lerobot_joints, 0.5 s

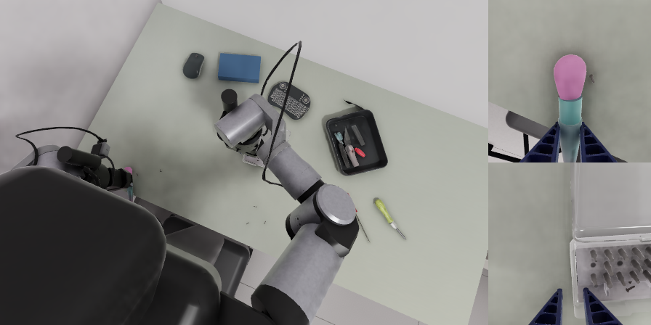R joints -61 -28 62 -83 -59 86 -30, 344 -71 23, 1 0 -100, 5 -100 1, 19. L joints 30 36 -13 -145 27 90 29, 103 226 29, 8 -10 -99, 55 -82 13, 18. Camera 185 -142 885, 15 7 -99, 39 -92 0
{"right_j1.pos": -60.9, "right_j2.pos": -28.4, "right_j3.pos": 62.1, "right_j4.pos": -82.8, "right_j5.pos": -59.2, "right_j6.pos": 85.6, "right_j7.pos": -29.9, "right_grip.pos": 18, "left_j1.pos": 30.1, "left_j2.pos": 35.8, "left_j3.pos": -12.7, "left_j4.pos": -145.4, "left_j5.pos": 26.6, "left_j6.pos": 89.8, "left_j7.pos": 28.7, "left_grip.pos": 18}

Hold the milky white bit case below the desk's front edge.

{"right_j1.pos": -60.8, "right_j2.pos": -28.3, "right_j3.pos": 62.1, "right_j4.pos": -82.8, "right_j5.pos": -59.1, "right_j6.pos": 85.6, "right_j7.pos": -29.9, "right_grip.pos": 18, "left_j1.pos": 27.5, "left_j2.pos": 35.5, "left_j3.pos": -15.6, "left_j4.pos": -143.3, "left_j5.pos": 24.0, "left_j6.pos": 91.5, "left_j7.pos": 27.3, "left_grip.pos": 0}
